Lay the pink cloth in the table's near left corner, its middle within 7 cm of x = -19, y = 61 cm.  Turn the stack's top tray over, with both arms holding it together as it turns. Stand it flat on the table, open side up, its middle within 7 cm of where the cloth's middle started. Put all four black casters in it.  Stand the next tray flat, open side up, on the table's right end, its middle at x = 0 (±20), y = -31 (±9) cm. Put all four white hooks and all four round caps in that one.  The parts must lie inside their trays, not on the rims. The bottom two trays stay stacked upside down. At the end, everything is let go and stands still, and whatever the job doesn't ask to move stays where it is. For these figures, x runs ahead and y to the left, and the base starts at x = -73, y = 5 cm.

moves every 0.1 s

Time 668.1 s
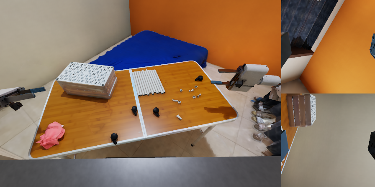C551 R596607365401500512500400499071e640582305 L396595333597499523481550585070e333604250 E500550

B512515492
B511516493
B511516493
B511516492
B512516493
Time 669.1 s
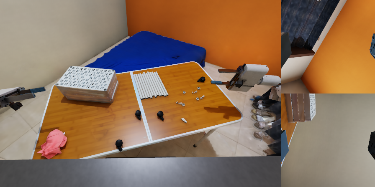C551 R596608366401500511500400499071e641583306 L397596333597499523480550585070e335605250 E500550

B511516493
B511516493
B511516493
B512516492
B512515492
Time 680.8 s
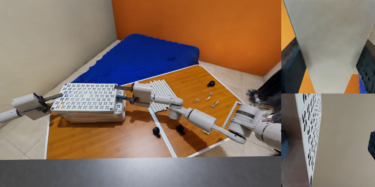C551 R466627356402499519501400501071e592615293 L392636356589500546500600500034e336602262 E500550

L500486500
L500486500
L500486500
L500486500
L500486500
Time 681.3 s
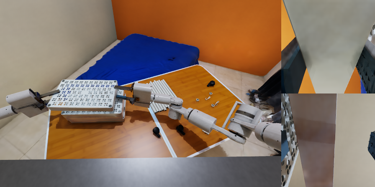C551 R466627356402499519501400501071e591615293 L392628356589500546500600500034e332598260 E500550

L500489500
R494500500 L500495500
R488500500
R487500500
R489500500
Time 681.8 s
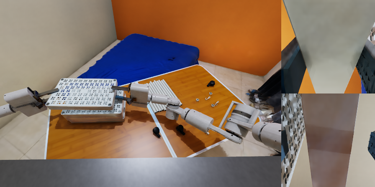C551 R462627356402499518501400501071e588615293 L392626356589500546500600500034e331597259 E500550

R490500500
R492500500
R496500500500500500460
R499500500500500500460
R500500500500500500460
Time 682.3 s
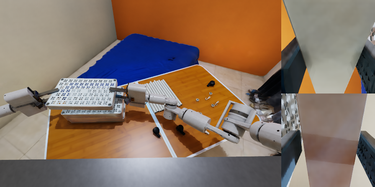C551 R460627356402499518501400501041e585614293 L392626356589500546500600500034e331597259 E500550

R500500500500500500460
R500500500500500500466
R500500500500500500466
R500500500500500500466
R500485500 L500484500
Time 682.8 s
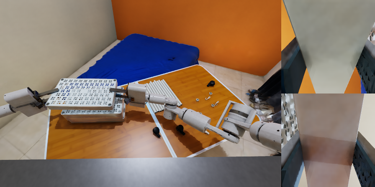C551 R460626356402499518501400501034e585614294 L392625356589500547500600499034e331596259 E500550

R500469500 L500468500
R500479501 L499479499
R500495501 L500495499
hold
hold
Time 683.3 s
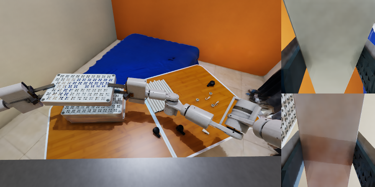C551 R459618356402499518501400500034e589612296 L391617356588500547500600500034e328593256 E500550

hold
R504497498508499500490 L504498497508499501490
R508494497516498500490 L508495493515498500490
R506497499511499499490 L506497494511499500490
R506497499510499500490 L506497494511499500490
R508494497516499500490 L508494492515499500490e515528490
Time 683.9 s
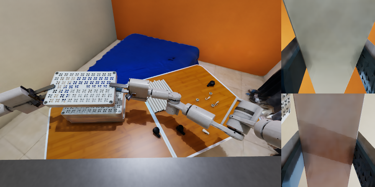C551 R462615355401495516502402478034e590613295 L395615353587490547499598522034e331599253 E500550

R506496497510499500490 L506497494510499500490e515525492
R507497498511499500490 L506497495511499500490
R508494498516499500490 L509495493516499500490
R506496498511499500490 L506497495511499500490
R506496498511499500490 L506496494511499500490e517521496
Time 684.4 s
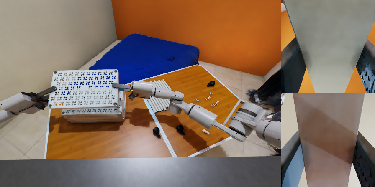C551 R466613354401492512502410457034e592614295 L398613350587480546498590543034e338609250 E500550

R508494497516498500490 L509494492516499500490e523525497
R506497498511499500490 L507496495511499500490
R506496498511499501490 L506497495510499500490
R508494497516498501490 L509495492516499501490
R505496498510499500490 L506496495510499500490
